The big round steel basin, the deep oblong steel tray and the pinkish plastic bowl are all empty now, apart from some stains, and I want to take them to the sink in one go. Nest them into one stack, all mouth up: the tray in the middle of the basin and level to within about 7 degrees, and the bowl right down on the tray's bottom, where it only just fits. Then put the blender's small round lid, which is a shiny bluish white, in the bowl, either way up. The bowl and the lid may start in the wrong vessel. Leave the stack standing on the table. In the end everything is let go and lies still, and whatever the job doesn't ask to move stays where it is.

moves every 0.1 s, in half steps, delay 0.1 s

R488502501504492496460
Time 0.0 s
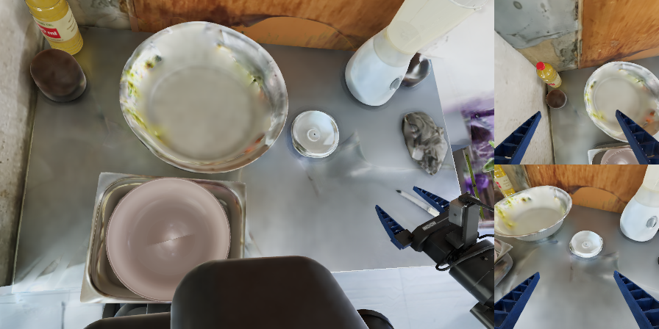C569 R612656285465558574591501542101e617635175 L451596349506581559599500490101e440561249

R476502502508484495460
R453506504517470491460
R439508505523460488478
R429508508527454486491
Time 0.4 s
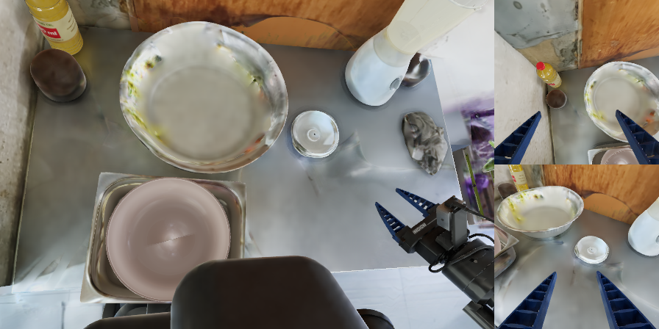C569 R606657286457554572582490556050e616639176 L451596349506581559599500490101e440561249

R423506507529450484500
R423506507527450484500
R427508506528450482500e517514536
R429508504528448480500e525500536
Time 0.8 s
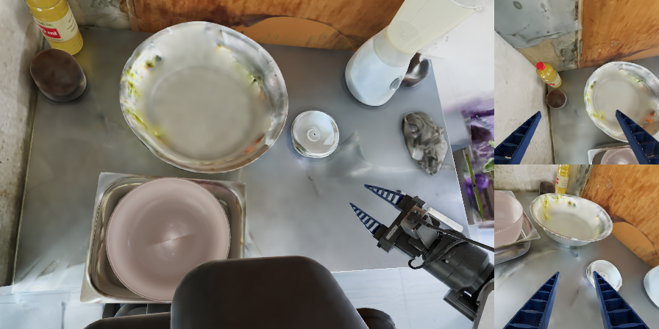C569 R590659287438546563554467577045e617647183 L451596349506581559599500490101e440561249

R432512500524450480500
R432510498524450478500
R434510498524450476500
R436510497522448476500e542466554
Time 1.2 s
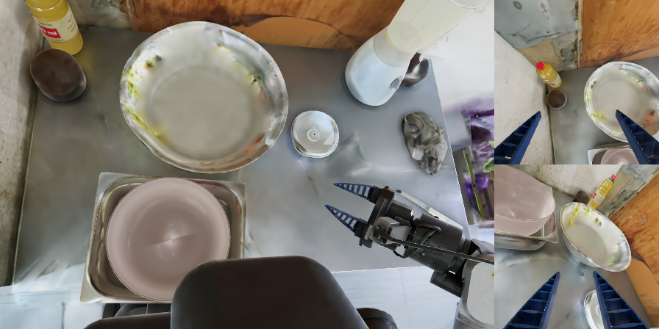C569 R576662286425547546515445582045e622647192 L451596349506581559599500490101e440561249

R436510495522448474500e545452556
R441514491520450472500
R441510491523450470500
R443510489521450470500e534442577
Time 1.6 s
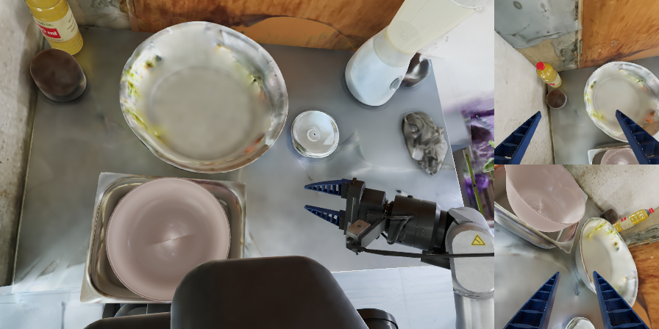C569 R562664285422559523469433567045e631638207 L451596349506581559599500490101e440561249

R443510489521448470500e531426583
R445512485519450467500
R447512487521450466500
R449510486521450466500
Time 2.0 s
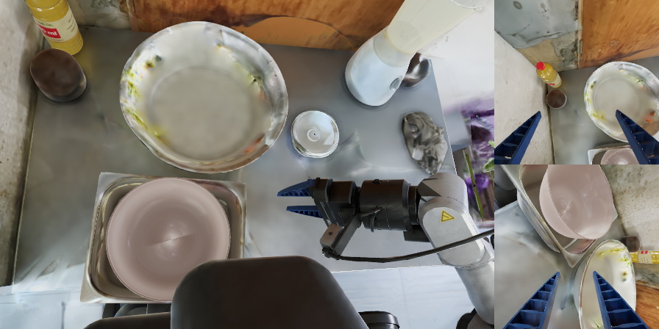C569 R552666283431572508438435543045e635626221 L451596349506581559599500490101e440561249

R451510486519450464500
R455510486521450464500
R455508488524448460500e452526634
R443504487528442458500e426546656
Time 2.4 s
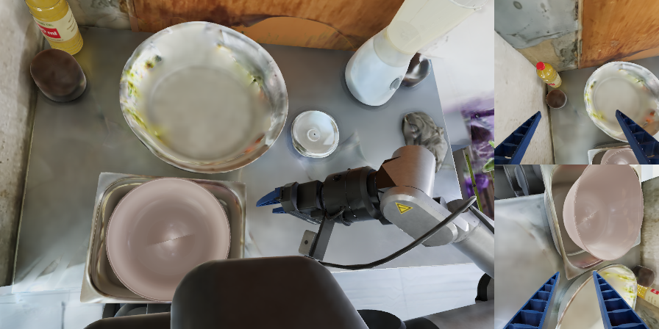C569 R543670279451587496413452510045e629613245 L451596349506581559599500490101e440561249

R437502489530438456500e402530664
R441500487527444462500e392496641
R449500488523452468500
R469512491514468477500
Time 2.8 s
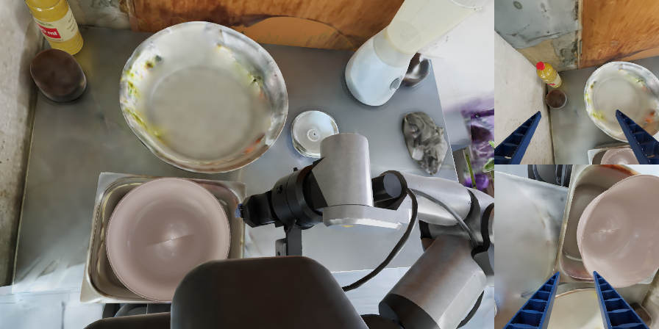C569 R533672277476597498407476473045e615617268 L451596349506581559599500490101e440561249

R480520496509482485500
R492514499505492492500e479484514
R496504500e494488503
hold
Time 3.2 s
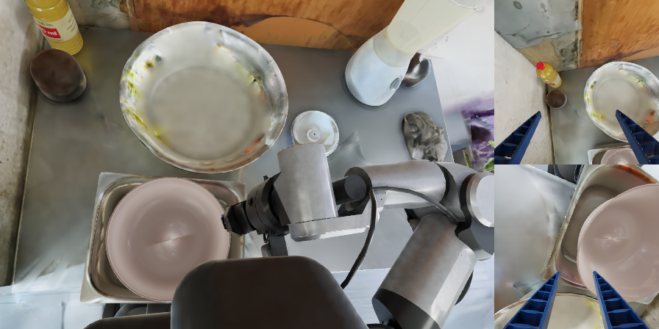C569 R530674276485599501409487460045e606613276 L451596349506581559599500490101e440561249

hold
hold
R492518501500502500500
R484538501498504500500
R480564496
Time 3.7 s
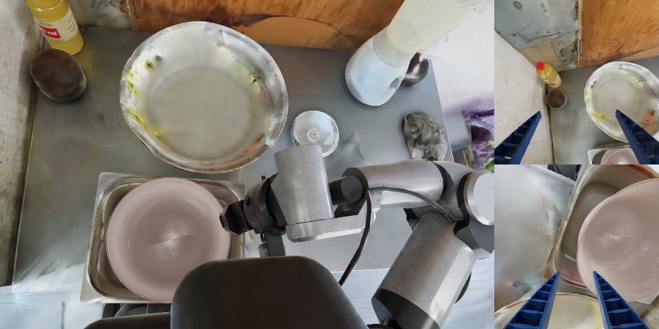C569 R529677277485599502409487461045e605613277 L451596349506581559599500490101e440561249

R480580496e485522509
R487570493e489506507
R496550498
R496536500
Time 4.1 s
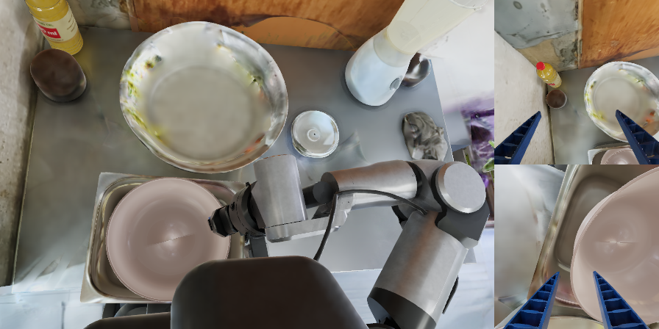C569 R525690276485599501409487462045e602617279 L451596349506581559599500490101e440561249

R496532496
R498518498498502500460e498488502
R498508498498502500460e500482502
R502500504502500500470
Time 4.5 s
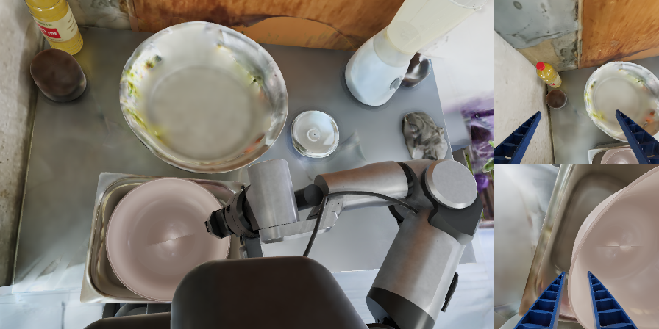C569 R524695276485599501408486462010e600618279 L451596349506581559599500490101e440561249

R500500500500500500490
hold
hold
hold
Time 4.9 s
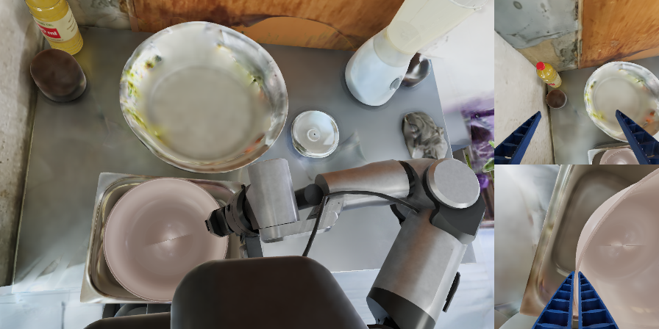C569 R524695276485599501408486463005e600617279 L451596349506581559599500490101e440561249

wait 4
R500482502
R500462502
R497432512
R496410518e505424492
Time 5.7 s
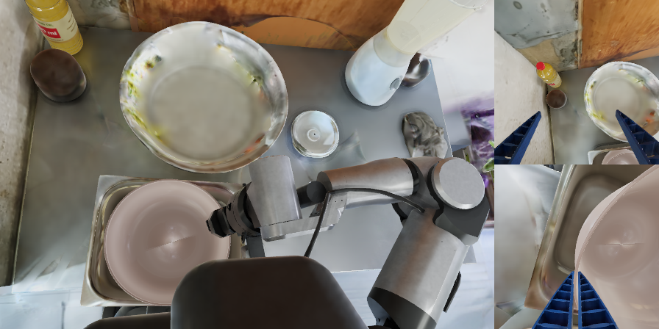C569 R525690275486599499408487463004e600614279 L451596349506581559599500490101e440561249

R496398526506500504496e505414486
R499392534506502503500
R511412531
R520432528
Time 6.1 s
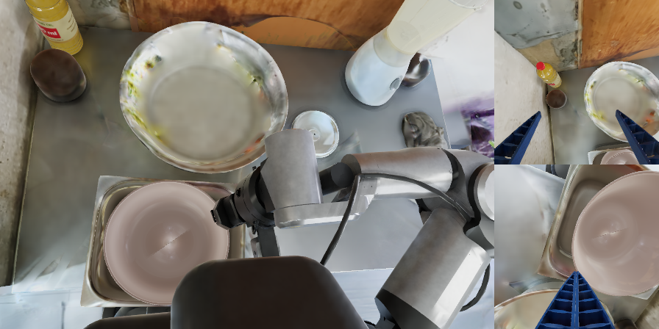C569 R526671278485599499409486462000e601601277 L451596349506581559599500490101e440561249

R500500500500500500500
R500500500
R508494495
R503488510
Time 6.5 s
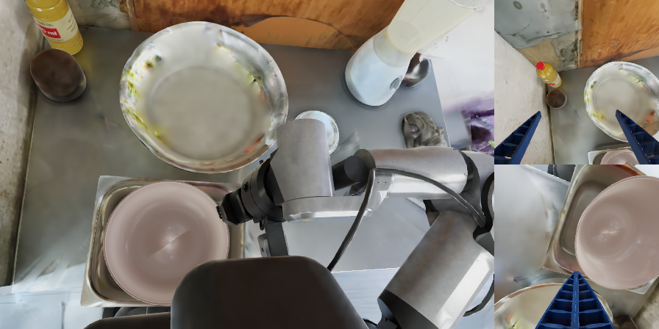C569 R527667279486599499409486461000e603599276 L451596349506581559599500490101e440561249

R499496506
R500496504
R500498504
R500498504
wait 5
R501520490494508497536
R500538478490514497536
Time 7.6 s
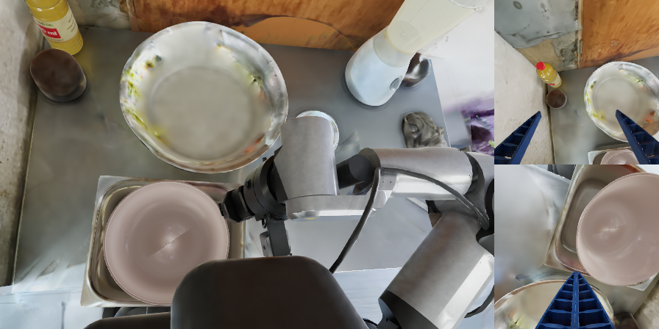C569 R528667280485599499408486464005e603599275 L451596349506581559599500490101e440561249

R499570464486516497525
R498592458484518497506e487526513
R497600464486510495500e483532517
R496598478494502496500
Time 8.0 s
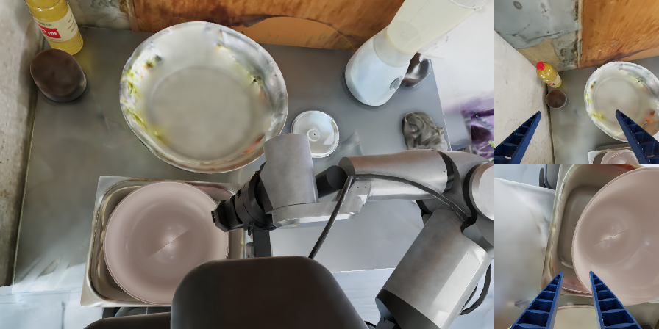C569 R526684274487599493404486477035e601604278 L451596349506581559599500490101e440561249

R494578481
R498558482
R497542488
R499534490
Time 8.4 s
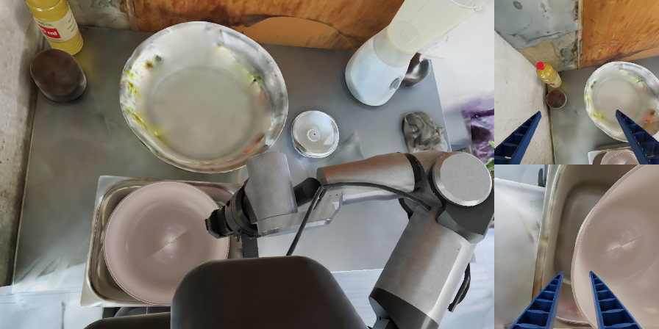C569 R525696272487599492404486477035e599611280 L451596349506581559599500490101e440561249

R499520494498500500464
R500508496498500500464
R500502498498500500480
R500502496
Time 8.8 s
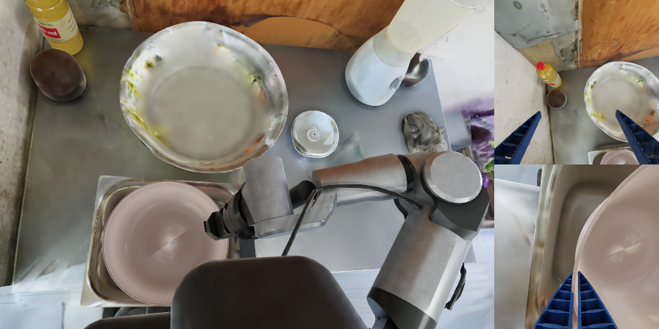C569 R525698272487599492404485477004e598613281 L451596349506581559599500490101e440561249

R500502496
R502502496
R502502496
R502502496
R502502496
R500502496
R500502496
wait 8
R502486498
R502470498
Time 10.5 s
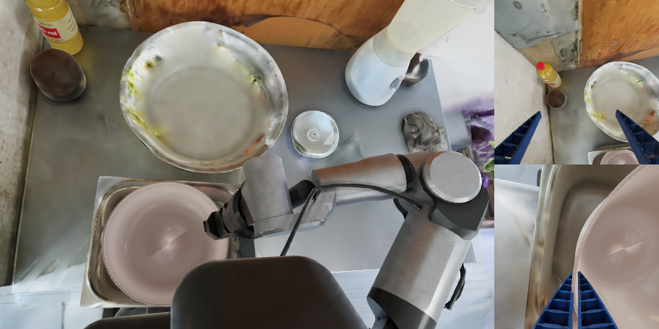C569 R525698271488599490404486478004e598612281 L451596349506581559599500490101e440561249

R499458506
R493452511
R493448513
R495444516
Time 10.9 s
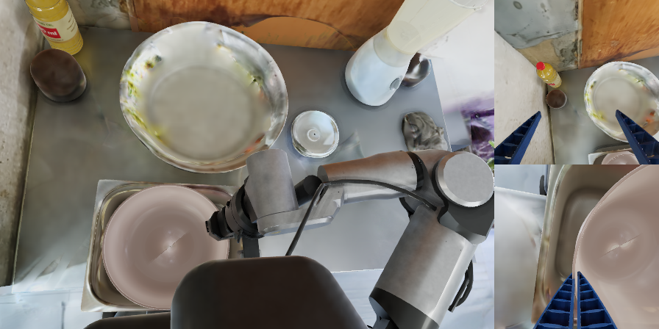C569 R526691270488599489404486478003e598608280 L451596349506581559599500490101e440561249

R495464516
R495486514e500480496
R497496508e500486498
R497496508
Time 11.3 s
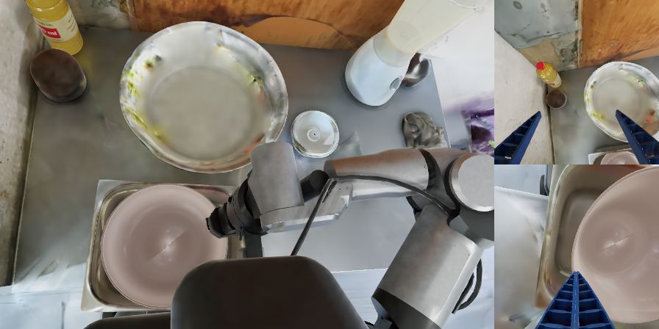C569 R525685271488599490404486477000e599604279 L451596349506581559599500490101e440561249

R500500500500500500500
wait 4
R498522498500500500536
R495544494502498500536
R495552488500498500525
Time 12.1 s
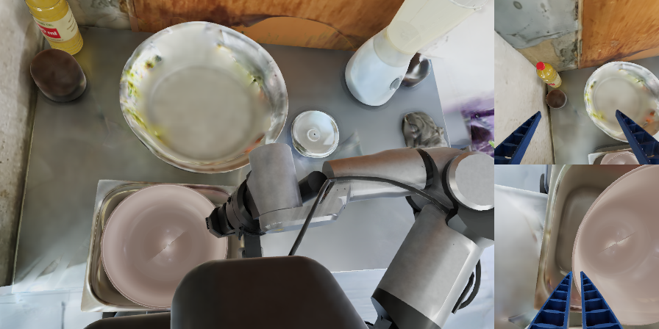C569 R525688272488599491404486477020e598605280 L451596349506581559599500490101e440561249

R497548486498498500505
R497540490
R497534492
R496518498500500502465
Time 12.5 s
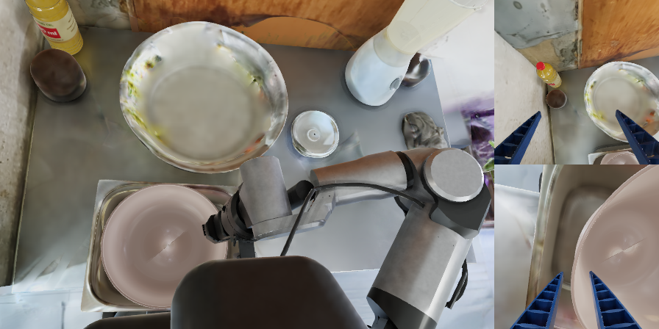C569 R524698269488599490404486476035e596610281 L451596349506581559599500490101e440561249

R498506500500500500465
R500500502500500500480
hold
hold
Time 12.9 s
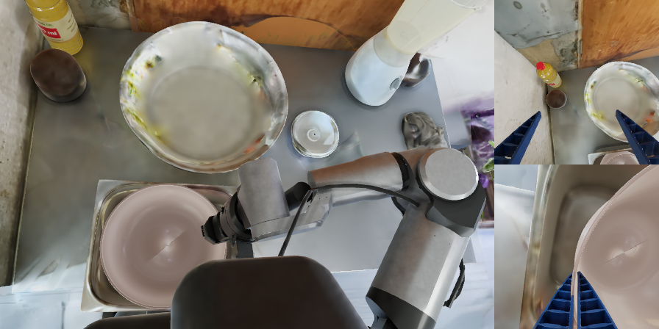C569 R524699269488599490404486476003e596611282 L451596349506581559599500490101e440561249

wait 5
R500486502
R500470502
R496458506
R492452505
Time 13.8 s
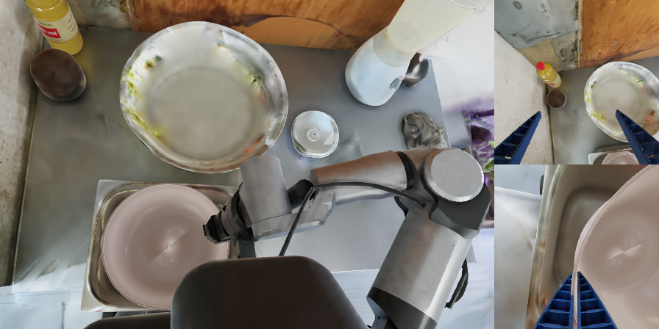C569 R525696269489599489404487477003e596610281 L451596349506581559599500490101e440561249

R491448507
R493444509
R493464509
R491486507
